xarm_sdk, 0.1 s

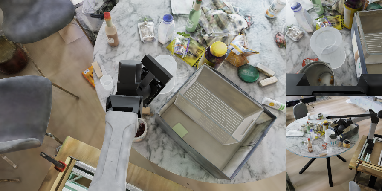R 378 80 120, 68 -18 -71, -36 -93 -11, 34. Camera 143 -5 749, 32 14 -94, 39 -92 0
arm.set_servo_cartesian([378.3, 80.3, 120.5, -171.1, -44.3, -27.5])
arm.set_gripper_position(388)

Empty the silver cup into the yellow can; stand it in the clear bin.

arm.set_servo_cartesian([389.8, 78.9, 111.6, -170.2, -44.2, -26.6])
arm.set_gripper_position(386)
